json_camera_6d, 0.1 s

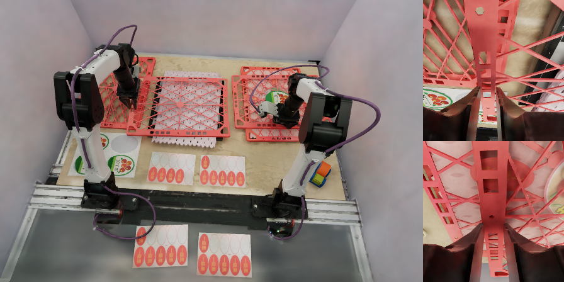R 321 -72 977, -9 45 89, 0 -89 46, 25. L -329 -148 963, -4 42 91, 100 1 4, 20. Camera 867, 2 -46 -89
{"right": {"position": [0.321, -0.072, 0.977], "rotation": [-0.996, -0.040, -0.085, -0.003, -0.890, 0.455], "gripper": 0.025}, "left": {"position": [-0.329, -0.148, 0.963], "rotation": [-0.008, -0.906, 0.422, 0.999, 0.010, 0.041], "gripper": 0.020}}

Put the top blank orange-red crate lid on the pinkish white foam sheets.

{"right": {"position": [0.317, -0.070, 0.979], "rotation": [-0.994, -0.047, -0.102, -0.005, -0.890, 0.457], "gripper": 0.008}, "left": {"position": [-0.327, -0.134, 0.977], "rotation": [0.008, -0.884, 0.468, 0.999, 0.023, 0.026], "gripper": 0.006}}
